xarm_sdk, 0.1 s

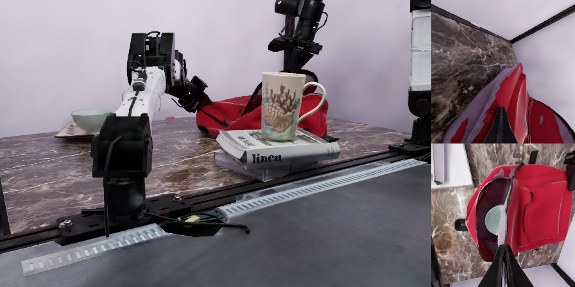R 288 -193 193, 18 19 -96, 98 7 19, 7. L 538 -61 88, 27 -89 -38, -33 -45 83, 0. Camera -552 563 269, 83 -49 -25, -51 -86 -1
right.set_servo_cartesian([288.1, -193.0, 193.1, 168.6, -10.3, 96.0])
right.set_gripper_position(65)
left.set_servo_cartesian([537.5, -60.9, 88.0, 114.5, -24.8, 6.3])
left.set_gripper_position(0)

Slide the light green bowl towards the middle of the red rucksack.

right.set_servo_cartesian([291.2, -192.8, 194.8, 167.4, -10.4, 95.8])
right.set_gripper_position(31)
left.set_servo_cartesian([537.9, -57.7, 80.9, 115.5, -23.5, 6.3])
